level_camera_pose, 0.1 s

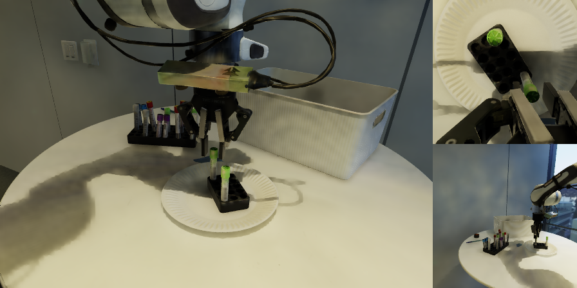R 1 257 500, 0 100 0, -96 0 28, 30. Camera 346, 1 44 90, 100 -3 0
R500564375500600500404500528030

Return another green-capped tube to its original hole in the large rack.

R500565375500600499404500528030
